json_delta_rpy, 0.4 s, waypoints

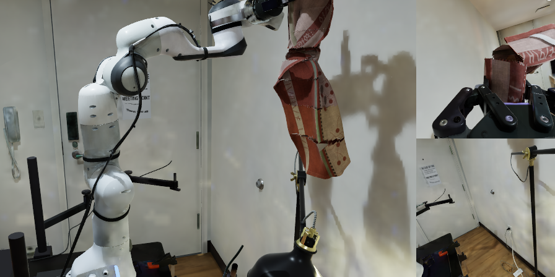R 552 -127 938, 22 -96 17, -93 -26 -26, 54. Camera -24 -1216 850, 26 93 -26, 96 -27 0

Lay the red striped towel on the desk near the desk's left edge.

{"arm": {"position": {"x": -38.0, "y": 62.2, "z": -8.0}, "rotation": {"roll": 0.5, "pitch": 2.6, "yaw": 6.4}, "grip": 0.15}}
